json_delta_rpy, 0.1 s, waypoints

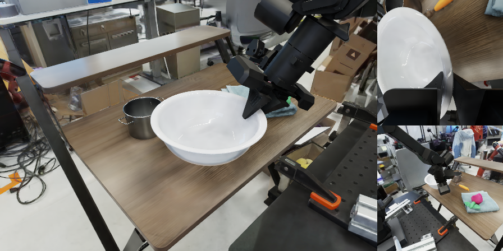R 386 106 102, 33 40 -86, -30 -81 -49, 7. Camera 138 465 380, 63 -52 -58, -65 -76 -3

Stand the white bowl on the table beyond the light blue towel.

{"arm": {"position": {"x": 10.0, "y": -10.9, "z": 3.6}, "rotation": {"roll": 0.6, "pitch": -0.3, "yaw": -0.2}, "grip": 0.00}}
